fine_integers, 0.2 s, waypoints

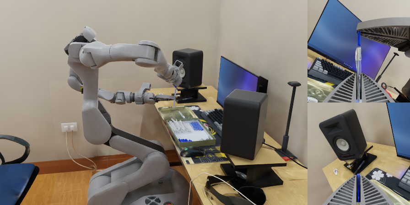R 521 142 252, 38 82 -42, 77 -54 -35, 4. L 480 100 157, 95 -31 4, -28 -77 57, 7. Camera 108 -1759 819, 13 93 -34, 99 -13 0
52133,14206,25222,-20136,-7837,-9941,443,47957,9987,15746,17983,2572,16968,710

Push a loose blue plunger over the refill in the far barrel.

52245,13936,25031,-20123,-7793,-9997,72,47966,9974,15730,17983,2565,16974,108
